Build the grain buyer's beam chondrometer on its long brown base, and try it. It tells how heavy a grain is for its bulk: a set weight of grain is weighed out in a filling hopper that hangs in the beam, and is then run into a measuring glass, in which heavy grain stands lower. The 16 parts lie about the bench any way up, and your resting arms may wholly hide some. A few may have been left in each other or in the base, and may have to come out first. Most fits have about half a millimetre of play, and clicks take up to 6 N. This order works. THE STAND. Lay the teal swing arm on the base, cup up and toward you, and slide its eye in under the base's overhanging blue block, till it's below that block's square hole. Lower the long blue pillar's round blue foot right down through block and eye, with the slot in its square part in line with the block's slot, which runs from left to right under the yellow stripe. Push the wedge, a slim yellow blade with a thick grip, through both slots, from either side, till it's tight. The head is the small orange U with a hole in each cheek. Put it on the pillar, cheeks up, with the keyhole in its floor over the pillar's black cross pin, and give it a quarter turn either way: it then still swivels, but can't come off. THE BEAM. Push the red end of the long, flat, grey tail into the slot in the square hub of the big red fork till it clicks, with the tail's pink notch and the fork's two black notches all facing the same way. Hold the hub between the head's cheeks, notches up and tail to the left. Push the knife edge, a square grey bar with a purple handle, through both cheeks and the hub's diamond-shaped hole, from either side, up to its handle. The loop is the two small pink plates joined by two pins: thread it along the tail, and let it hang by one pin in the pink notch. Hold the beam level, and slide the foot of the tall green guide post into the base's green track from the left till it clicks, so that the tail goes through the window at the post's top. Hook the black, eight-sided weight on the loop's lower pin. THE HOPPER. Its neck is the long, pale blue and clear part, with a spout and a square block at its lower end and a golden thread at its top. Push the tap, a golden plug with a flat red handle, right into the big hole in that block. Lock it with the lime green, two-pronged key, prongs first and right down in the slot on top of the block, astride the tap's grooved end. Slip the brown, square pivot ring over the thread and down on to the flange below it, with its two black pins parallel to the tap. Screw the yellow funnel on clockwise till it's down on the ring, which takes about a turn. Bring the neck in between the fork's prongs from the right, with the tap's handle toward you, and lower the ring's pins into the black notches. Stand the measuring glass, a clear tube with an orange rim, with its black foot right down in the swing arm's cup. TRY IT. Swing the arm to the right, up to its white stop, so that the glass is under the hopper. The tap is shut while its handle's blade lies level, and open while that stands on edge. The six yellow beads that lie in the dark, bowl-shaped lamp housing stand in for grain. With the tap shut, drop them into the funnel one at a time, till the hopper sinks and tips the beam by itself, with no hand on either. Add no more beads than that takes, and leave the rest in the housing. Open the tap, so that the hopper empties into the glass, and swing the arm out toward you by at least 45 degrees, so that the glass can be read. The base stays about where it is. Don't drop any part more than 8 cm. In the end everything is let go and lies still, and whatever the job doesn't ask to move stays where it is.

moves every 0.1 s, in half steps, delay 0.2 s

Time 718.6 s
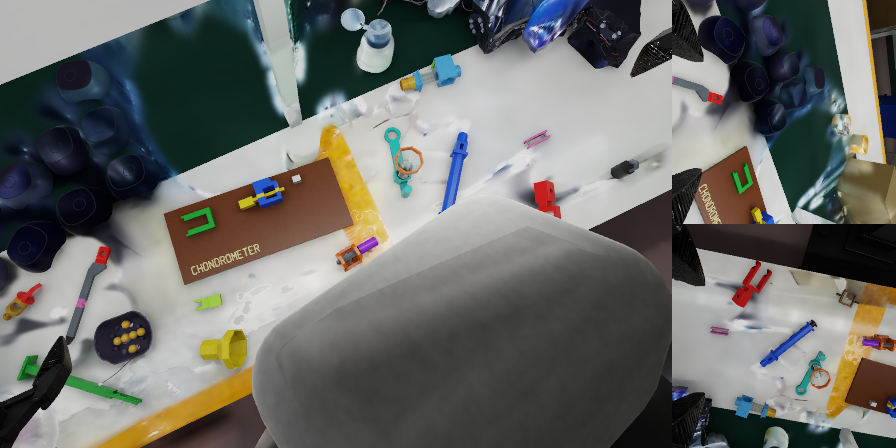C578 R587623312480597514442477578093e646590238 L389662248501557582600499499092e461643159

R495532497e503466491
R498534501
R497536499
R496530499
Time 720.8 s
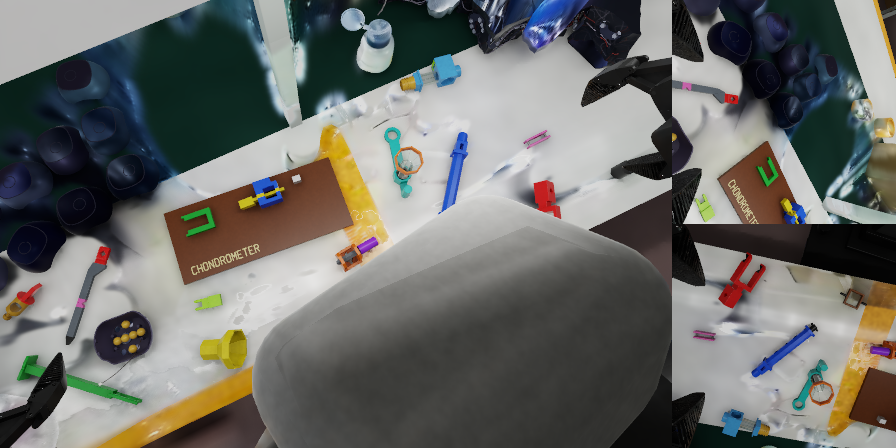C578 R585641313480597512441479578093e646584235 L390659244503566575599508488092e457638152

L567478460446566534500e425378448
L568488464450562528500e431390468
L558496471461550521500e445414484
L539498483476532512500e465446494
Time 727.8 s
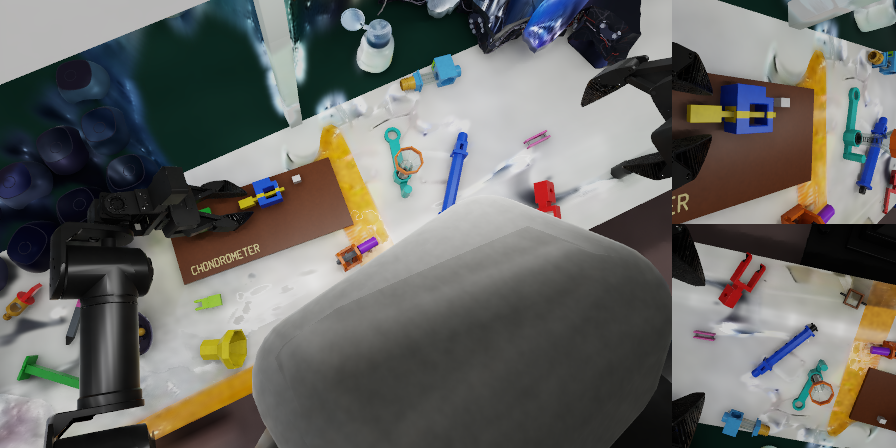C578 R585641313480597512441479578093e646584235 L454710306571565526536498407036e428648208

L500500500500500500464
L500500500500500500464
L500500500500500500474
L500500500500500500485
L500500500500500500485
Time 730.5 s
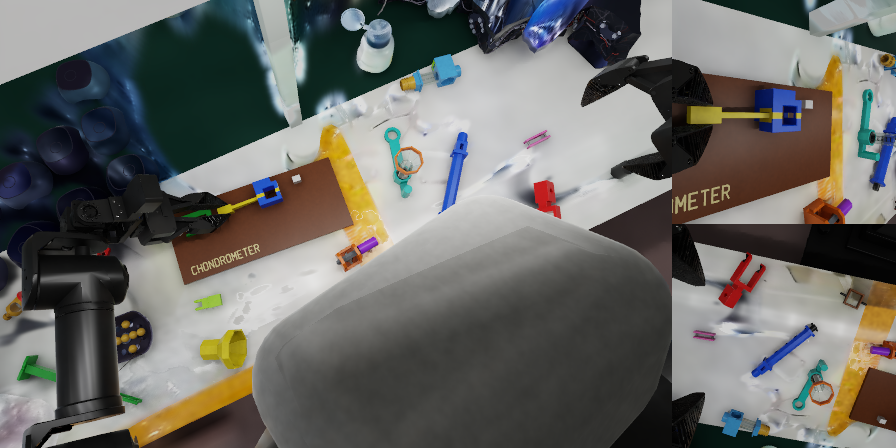C578 R585641313480597512441479578093e646584235 L444710303569567526536499407015e424646206

L491498497
L491498497
L491498497501502502490
L491498497
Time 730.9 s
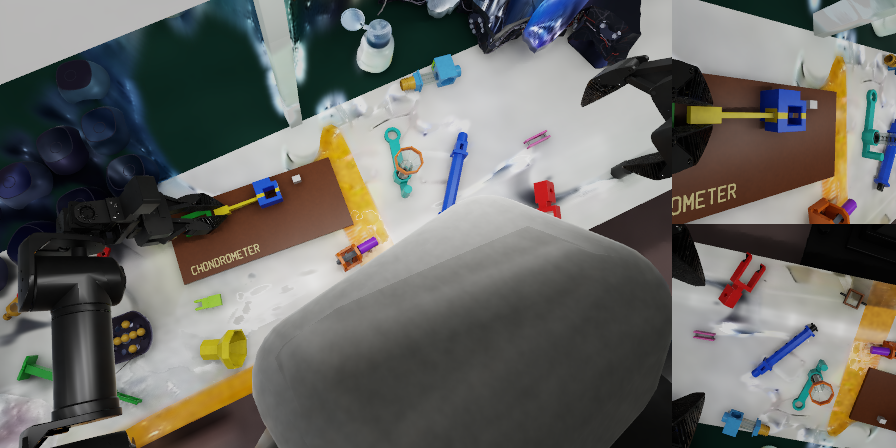C578 R585641313480597512441479578093e646584235 L442710302568568526536499407015e423645206

L491498497499500503490
L488500495
L489498497
L491498497501500502490
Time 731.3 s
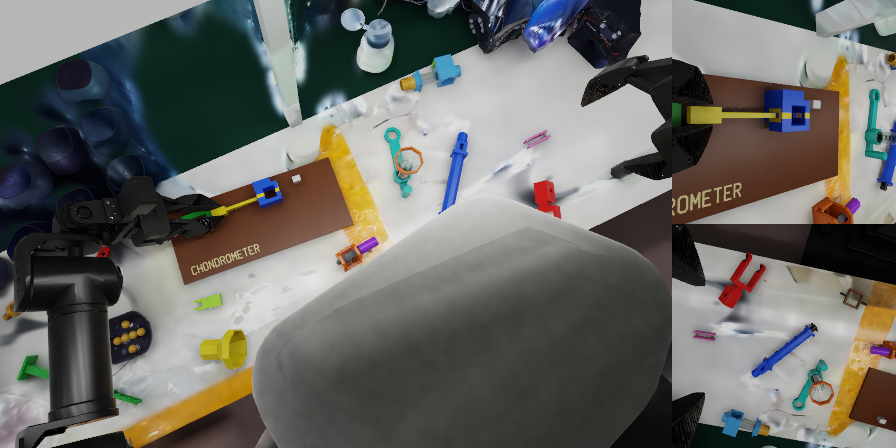C578 R585641313480597512441479578093e646584235 L440710302568569525535500406015e423645206

L493498498
L495498497
L496500499
hold
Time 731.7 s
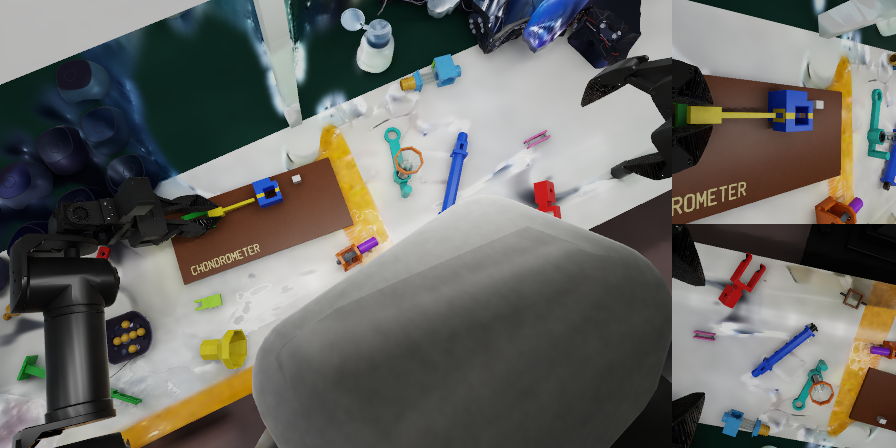C578 R585641313480597512441479578093e646584235 L439710301567570525535500406015e422644205

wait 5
R497510503502514506471
R492522507502530514471
R492528502501534516476
R492528501499534517490
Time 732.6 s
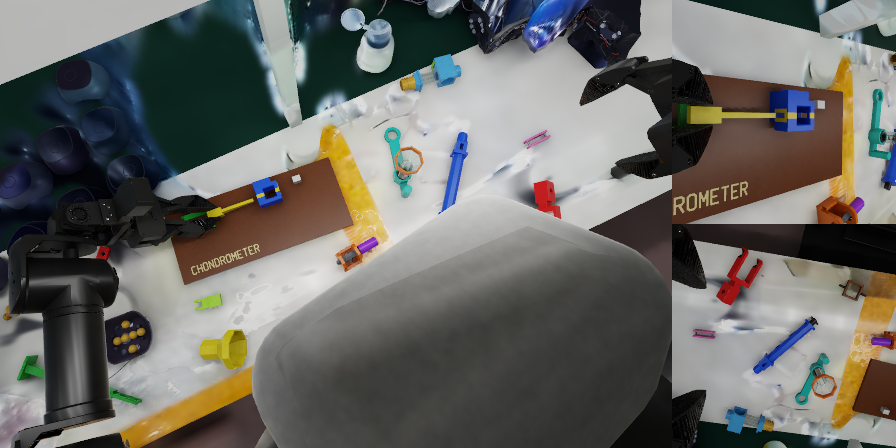C578 R584642314479597513445477580089e646584234 L439710301567570525535500406015e422644205

R490528501499534515500
R489526504499534515500
R489526504501532516500
R490526503501534516500
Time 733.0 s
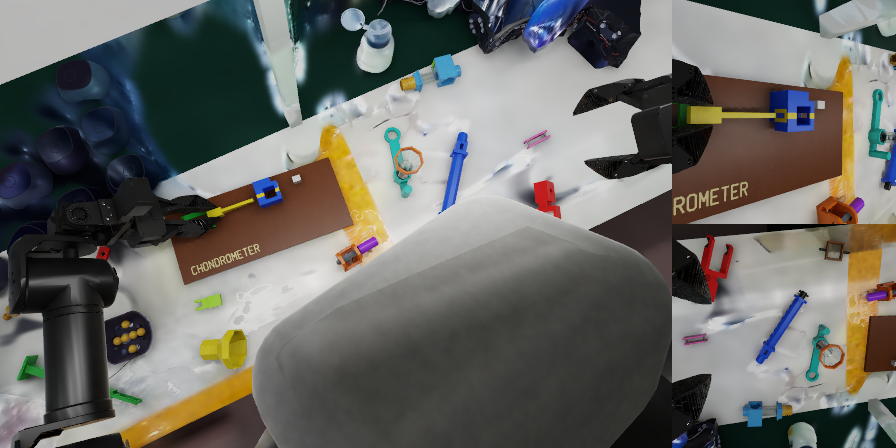C578 R583648316472594521471471591064e645585228 L439710301567570525535500406016e422644205

R490526501499534517500
R486526502501532516500
R489526504501534516500
R486526502499534517500
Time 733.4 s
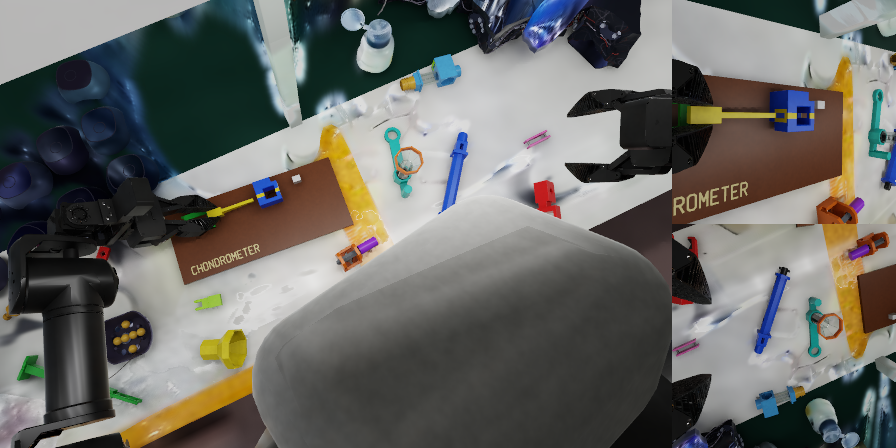C578 R581654318467589530502468595064e644589224 L439710301567570525535500406016e422644205

R482528504502534518500
R478528503502534518500
R465536496499534517500
R452538494501532516500
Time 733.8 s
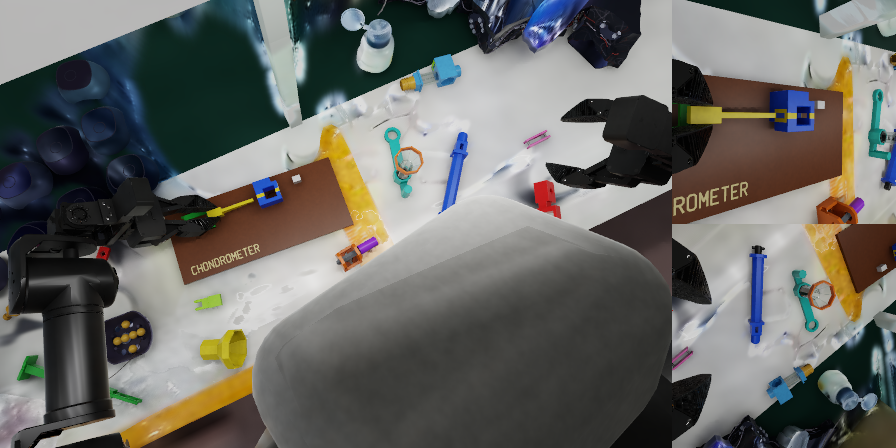C578 R579659319466586539526469591064e643595222 L439710301567570525535500406016e422644205

R439542488502528518500
R435544487502528518500
R450530489500520513500
R446528490500518513500
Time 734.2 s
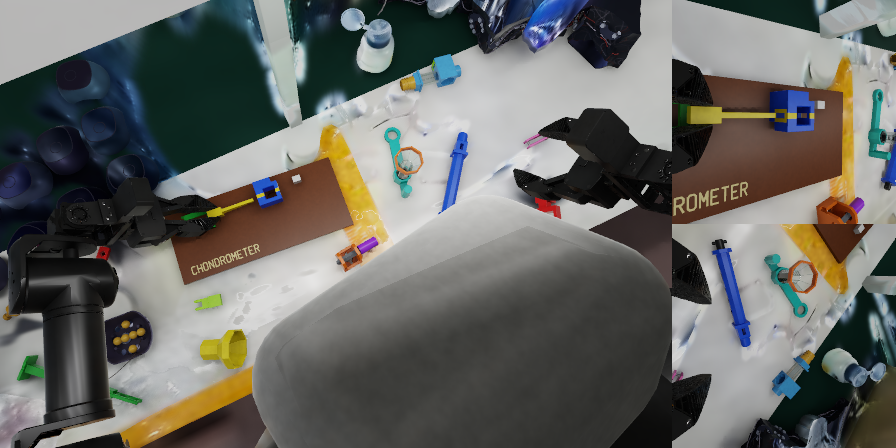C578 R571668318469581550554472579064e638610222 L439710301567570525535500406016e422644205

R446536494502526514500
R448532489499520515500
R448532487499520515500
R449540491500526515500e450544476
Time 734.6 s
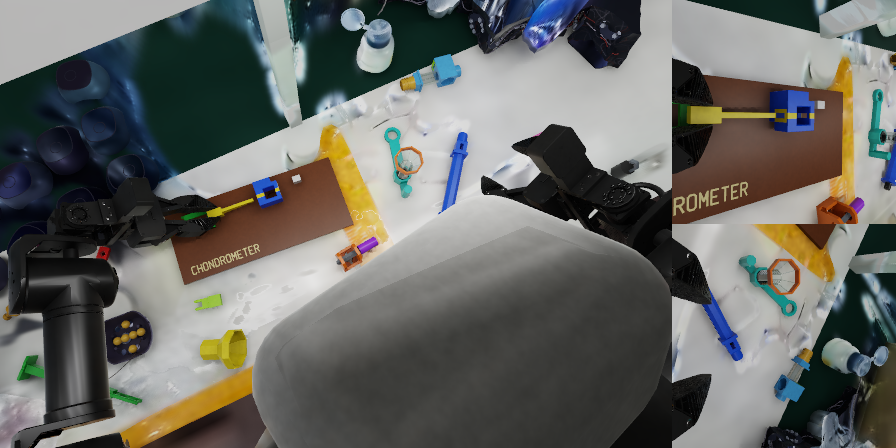C578 R562675316471578555569477569064e629624221 L439710301567570525535500406016e422644205

R451536486498518513500e467526483
R454536487499520511500
R448542489500528513500
R451536484498520513500
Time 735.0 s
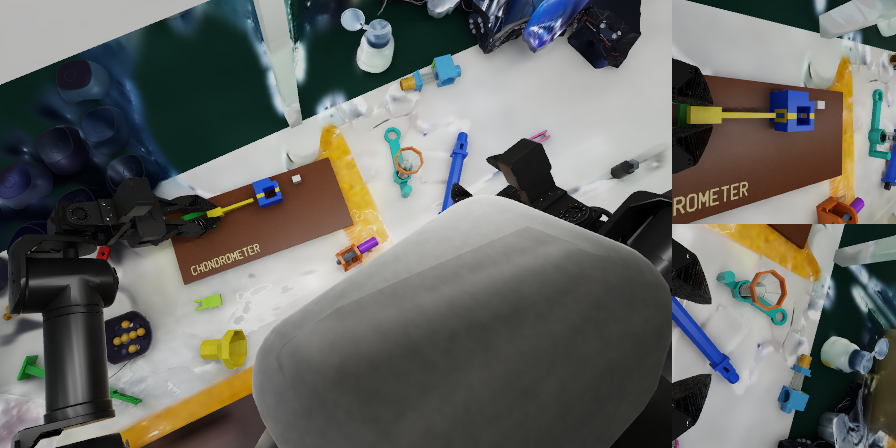C578 R554682315474575561581482556064e620632216 L439710301567570525535500406016e422644205

R453536486498520513500e463514476
R450544489500526515500e456516474
R455540483497518511500
R457538482497518509500
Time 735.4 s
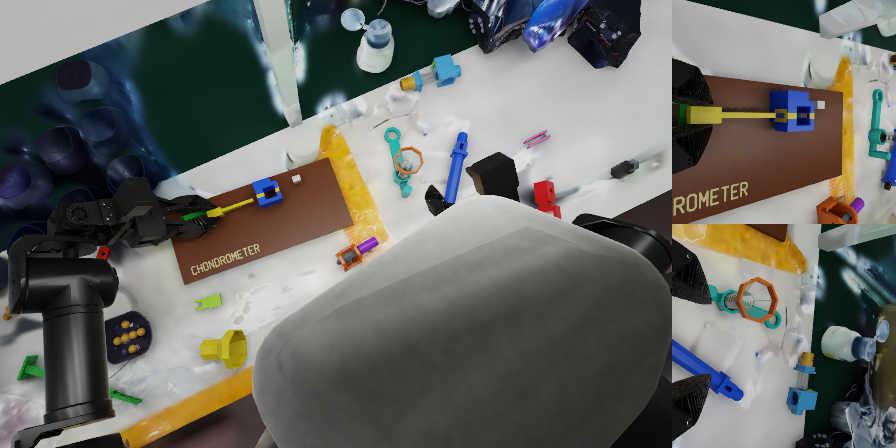C578 R545689314480572566591489540064e610637210 L439710301567570525535500406016e422644205

R458532493501522510500
R456536487497520511500e475510495
R472524490498512507500e499506511
R482520504499504504500
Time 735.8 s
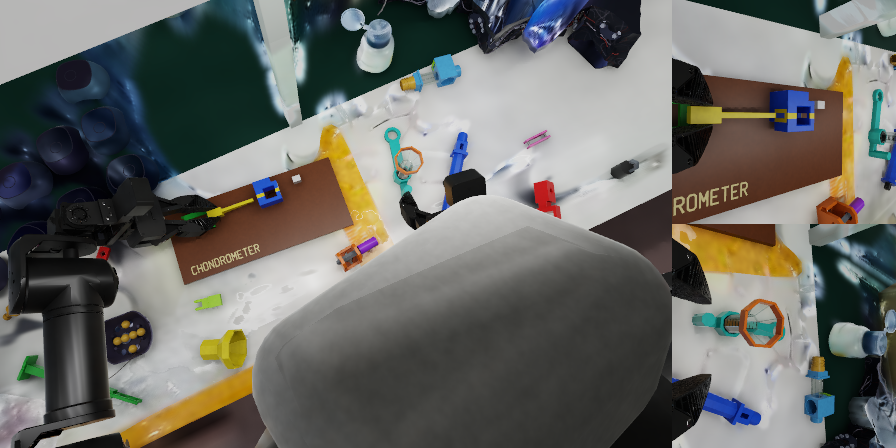C578 R538695312484571568596495528064e602640206 L439710301567570525535500406016e422644205

R488520510
R489518512501504502500
R490514509e509510527
R492512509e518508530
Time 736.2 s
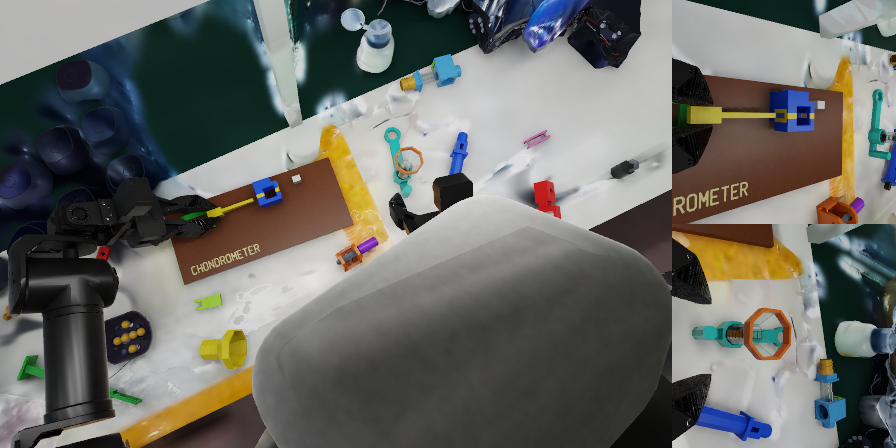C578 R534701312486571569598499521064e601642208 L439710301567570525535500406016e422644205

R494512508
R494510506501502502500
R494508506
R494508506e509506522
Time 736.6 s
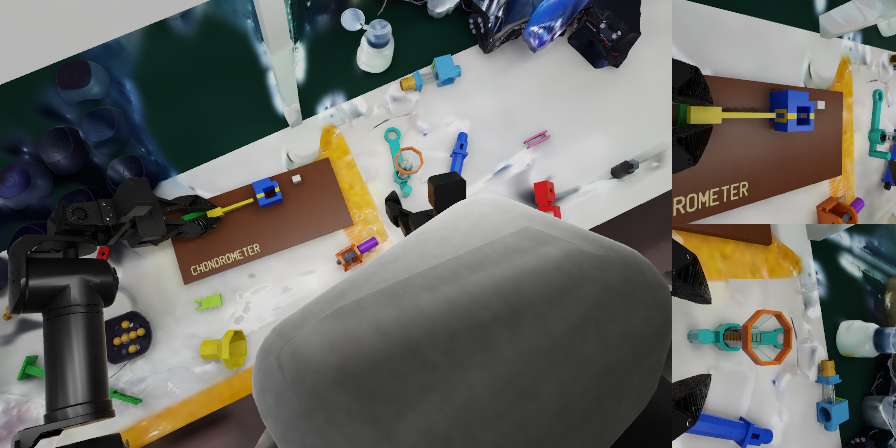C578 R533703314486571569598499520064e602643212 L439710301567570525535500406016e422644205

R494506506e515504527
R497504505
hold
hold
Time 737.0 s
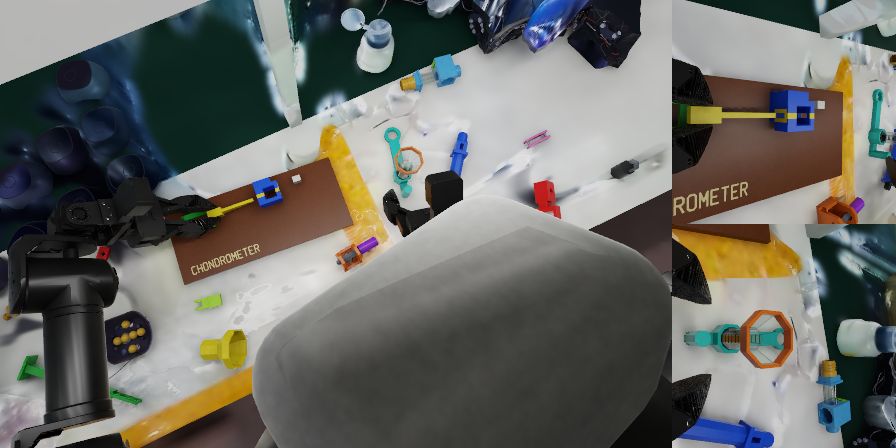C578 R532704315487571570598500519064e603644215 L439710301567570525535500406016e422644205

hold
R497518518498502501490
R495530531498502501490
R495524529501502502492
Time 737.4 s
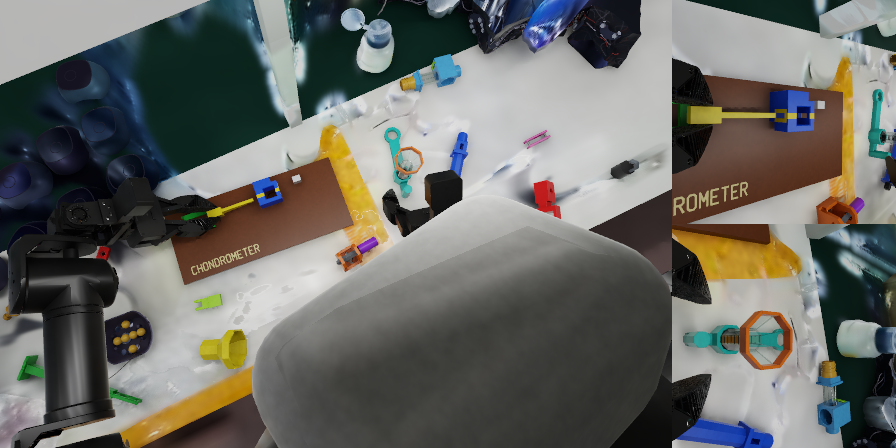C578 R532705315486571569598500519063e603644216 L439710301567570525535500406016e422644205

R495518525
R497520522e503508530
R496516520e506508532
R498512513
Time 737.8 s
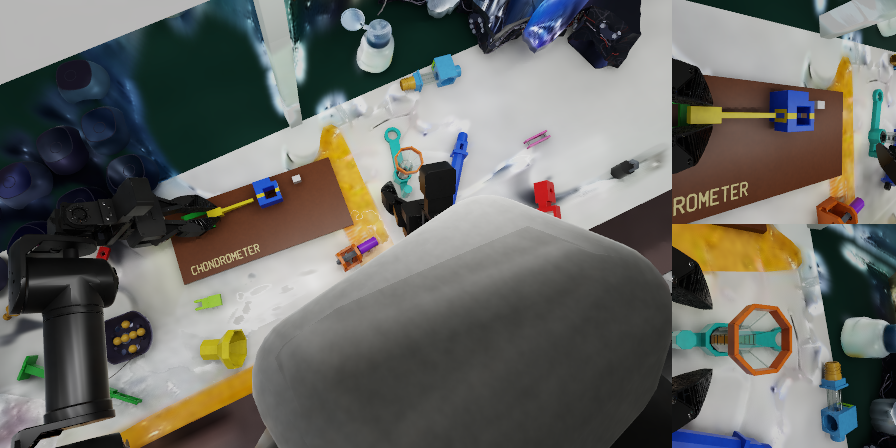C578 R531710320487571569598501518055e601647219 L439710301567570525535500406016e422644205

R497510509
R497510509
R497508509
R497506509e504502520
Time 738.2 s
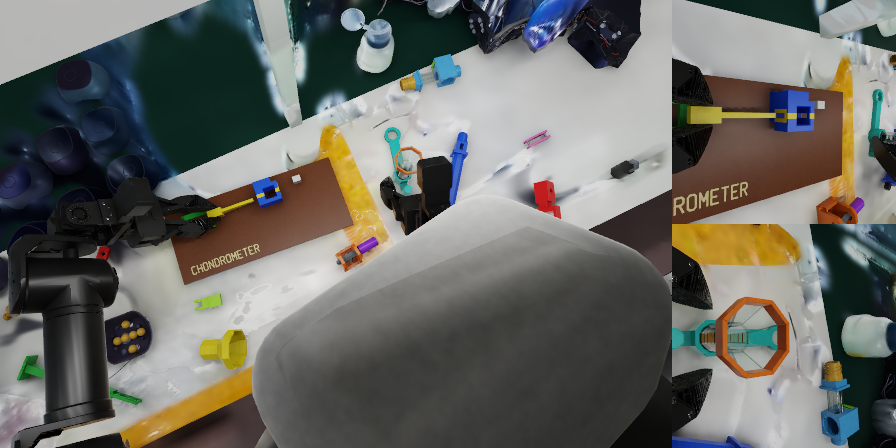C578 R530713323487571569598500518055e601648223 L439710301567570525535500406016e422644205

R496506508e506502519
R499508509
R498508507
R497504503
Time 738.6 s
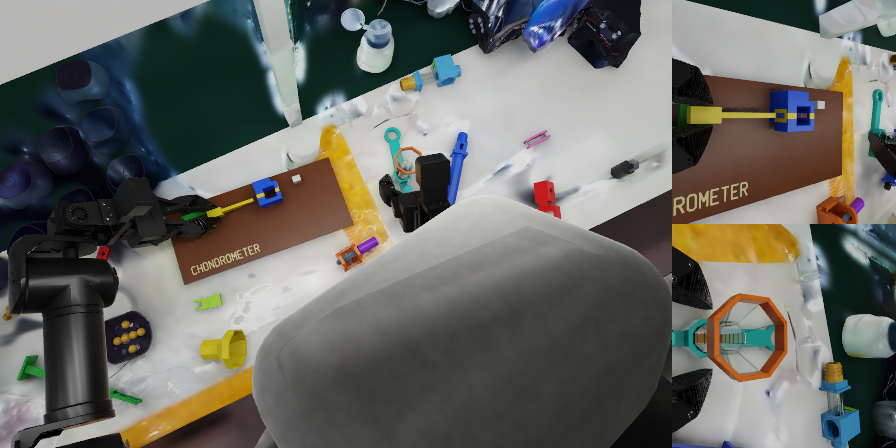C578 R530714325487571569598501518055e602648226 L439710301567570525535500406016e422644205

hold
hold
hold
R498498501500500500460
R498500501500500500460
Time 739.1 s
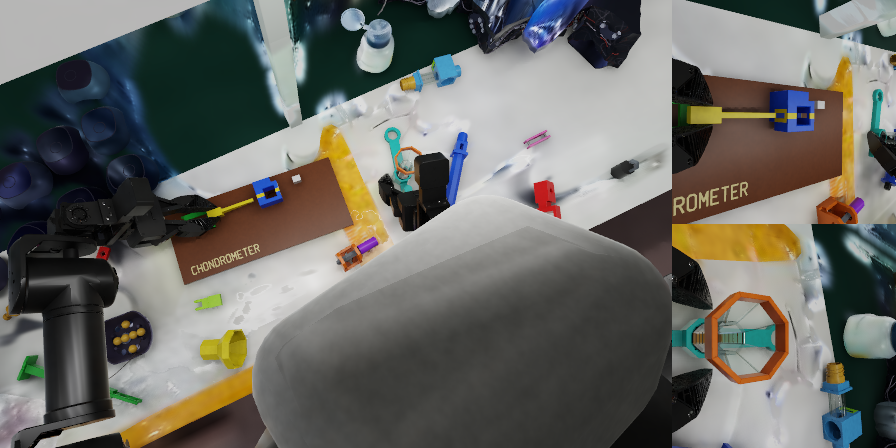C578 R530715325487571569598500518055e602648227 L439710301567570525535500406016e422644205

R498500501500500500460
R500500500500500500467
R500500500500500500467
R500500500500500500467
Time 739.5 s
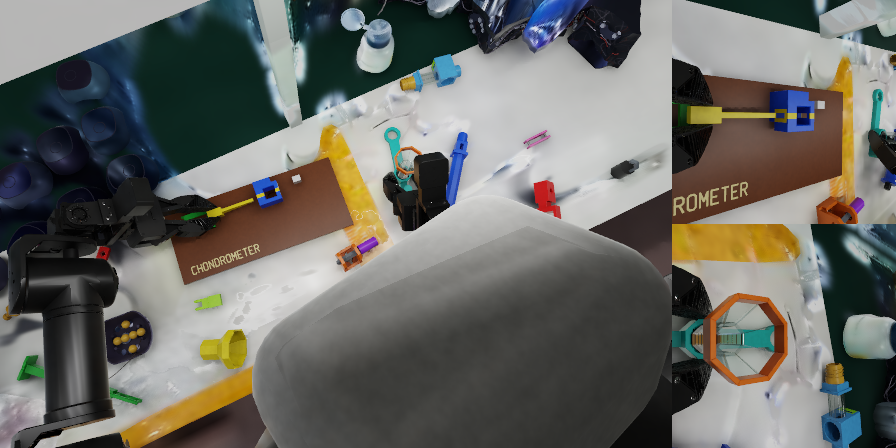C578 R530715326487571569598501518034e602648227 L439710301567570525535500406016e422644205

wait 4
R500474500
R500448500
R497434503
R496438499502498499490
R475456481500484500490
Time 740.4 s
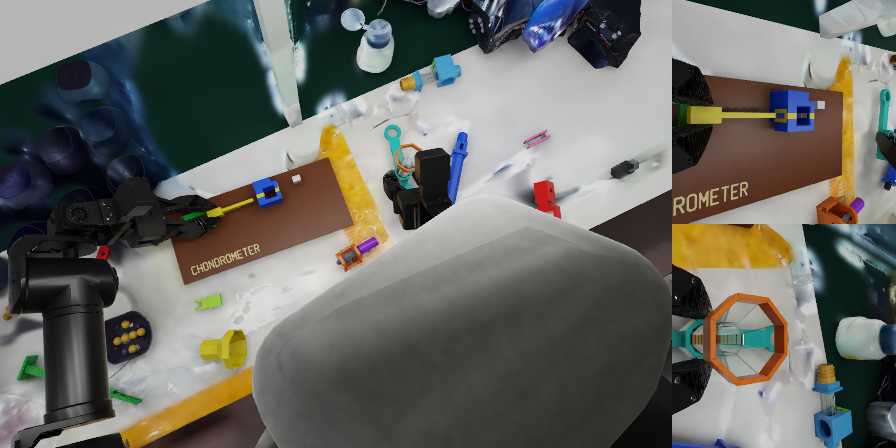C578 R529711325487571569598501518034e602648227 L439710301567570525535500406016e422644205

R455470464501472502490
R466486471500480500490
R462488468500480500490
R451486459500472500490
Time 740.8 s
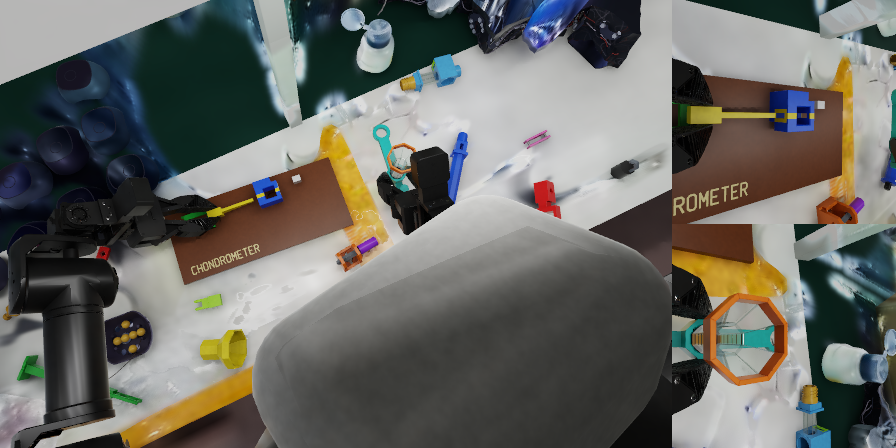C578 R525701321480571567596500528034e605647228 L439710301567570525535500406016e422644205

R459486469500476500490
R459490471500478500490
R449492460500472500490
R460494467500478500490
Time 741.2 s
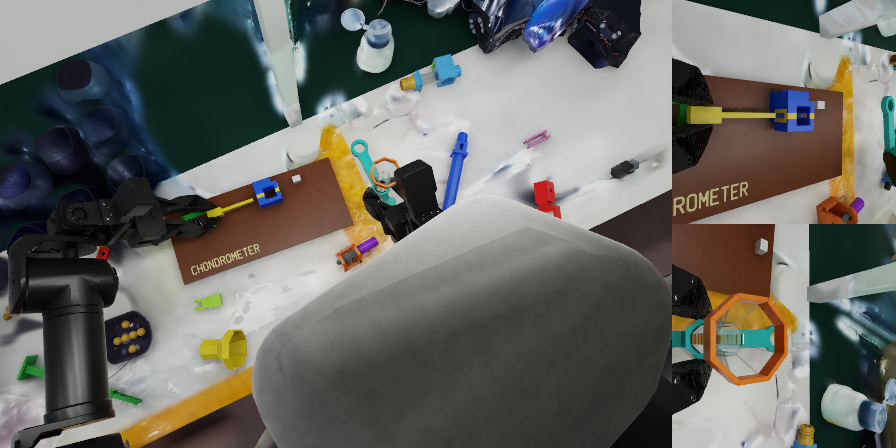C578 R516700313469572562589500545034e607646232 L439710301567570525535500406016e422644205

R461498470500478500490e500502513
R450504461500470500490e500502519
R461504469501478502490
R463508470500478500490
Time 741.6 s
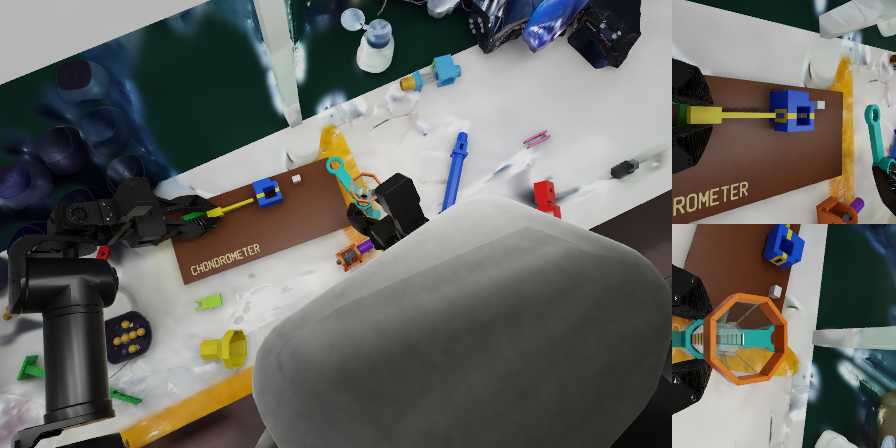C578 R506700306458572555580501561034e608647236 L439710301567570525535500406016e422644205

R456514460500472500490
R461510469500478500490
R469512474500482500490
R470514478502482499490
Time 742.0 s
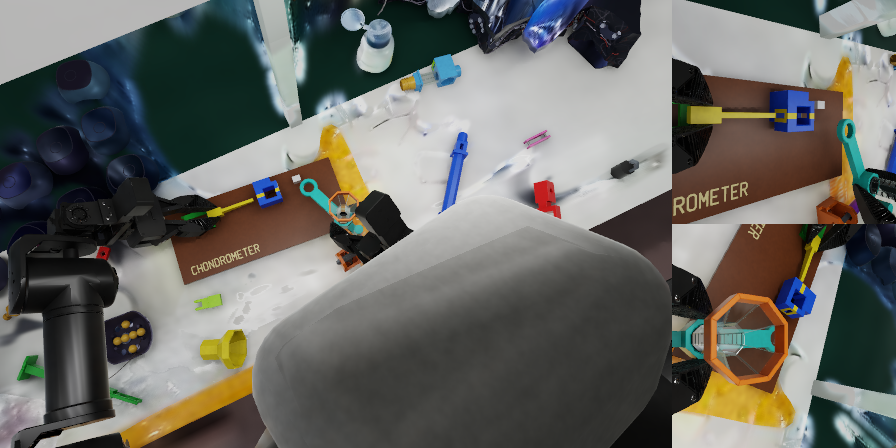C578 R498702298448572546568501574034e608647241 L439710301567570525535500406016e422644205

R474514479501484497490
R478510484500488500490
R487512494
R496516499e494504496
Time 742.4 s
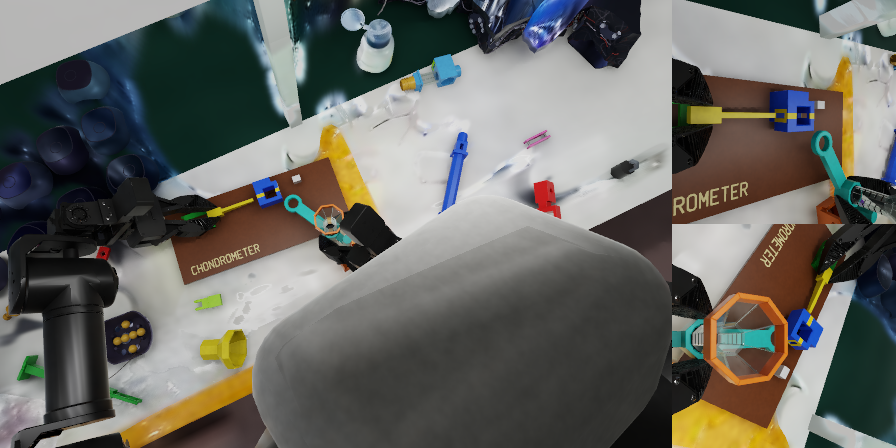C578 R492704293444572540559501581034e607648245 L439710301567570525535500406016e422644205

R499516503e494504494
R496514499
R498512501
R497510499
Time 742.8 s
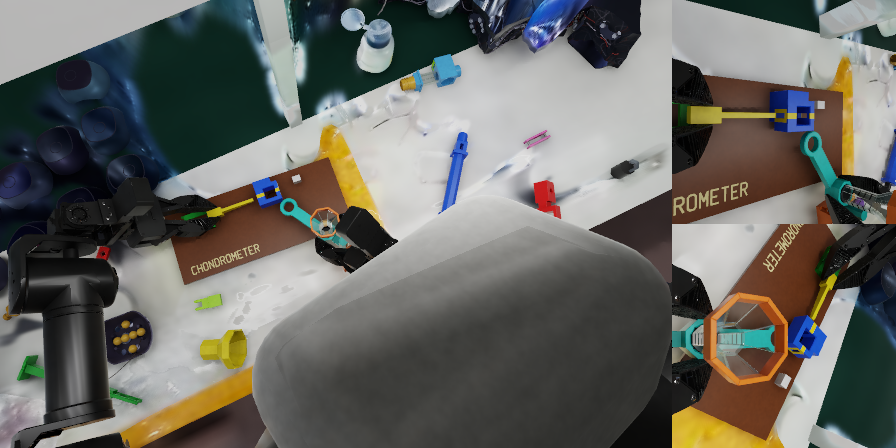C578 R490707293443572539557501582034e606648245 L439710301567570525535500406016e422644205

R496510501
R496510501
R498504501
hold
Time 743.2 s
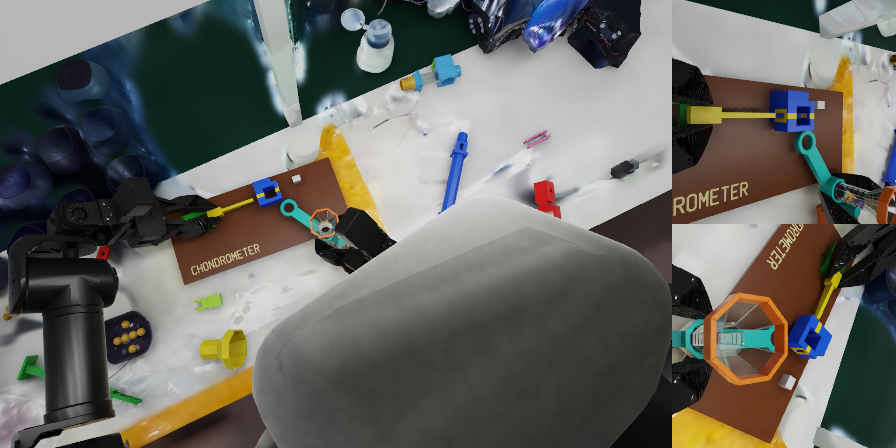C578 R490709293443572539557501582034e605648245 L439710301567570525535500406016e422644205

hold
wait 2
R496506506
R494514508
R489512512
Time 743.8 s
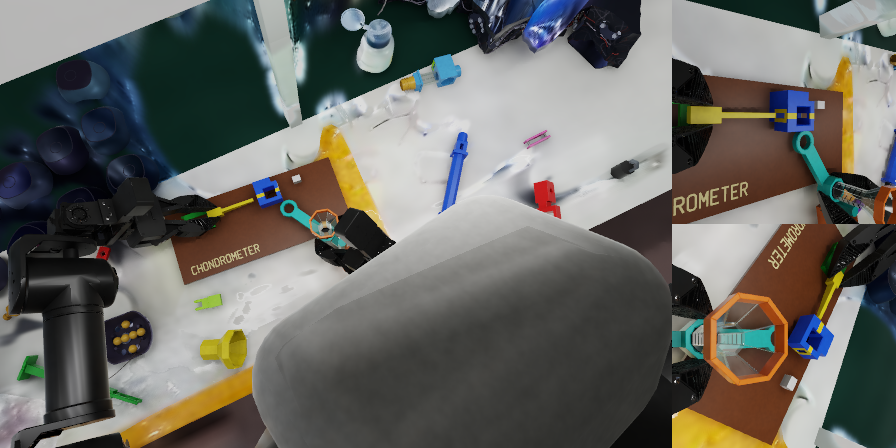C578 R490710293443572539557501582034e605648245 L439710301567570525535500406016e422644205

R484504516
R480502515
R479502513
R481500512
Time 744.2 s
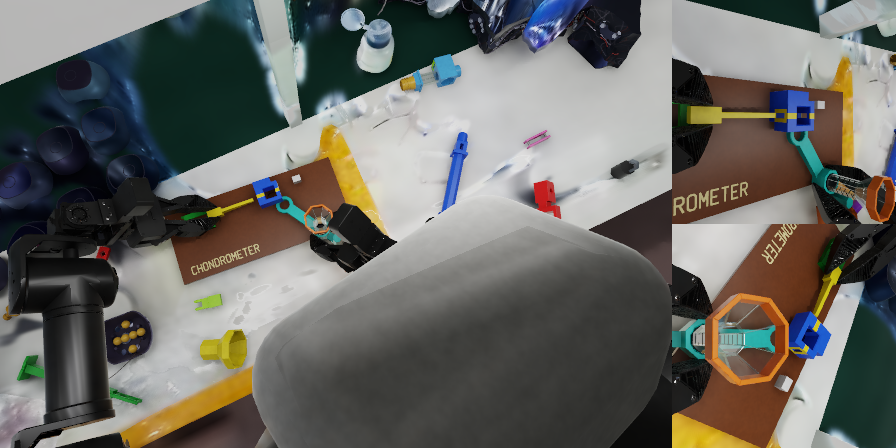C578 R488712295443572539557501582034e603649246 L439710301567570525535500406016e422644205

R484500509
R488500508
R493502504
R493502504
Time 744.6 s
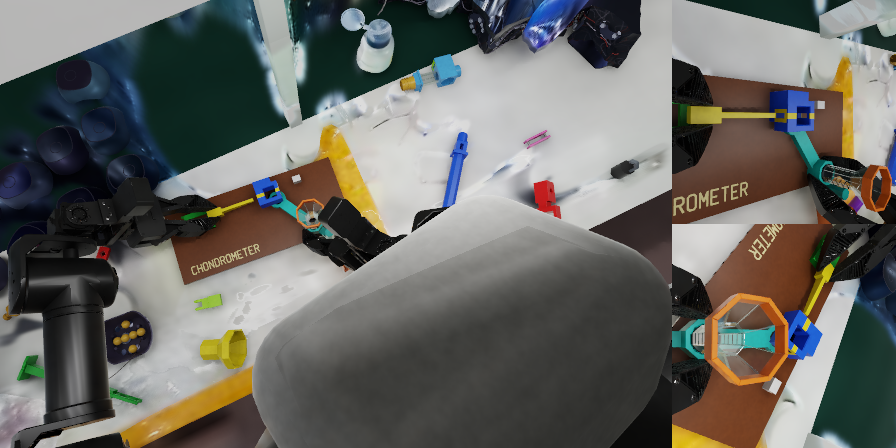C578 R484712298443572539557501582034e599651248 L439710301567570525535500406016e422644205

R490500503
R490500503
R491502505
R493502504
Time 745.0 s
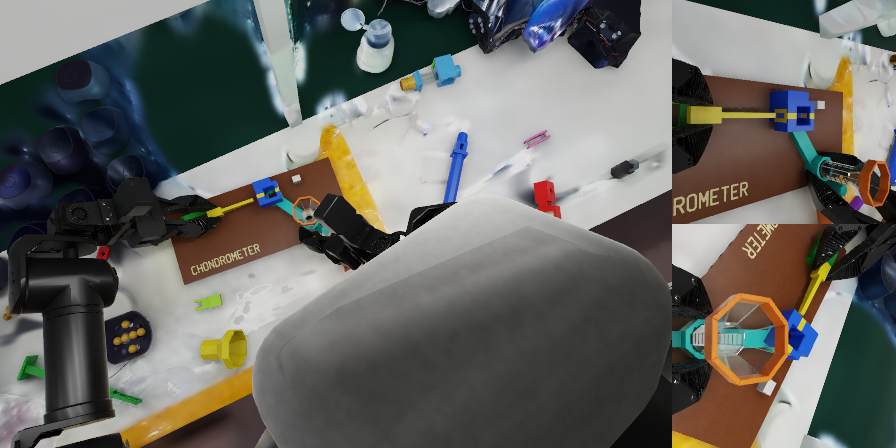C578 R482712299443572539557501582034e597652249 L439710301567570525535500406016e422644205

R496500501
hold
hold
hold
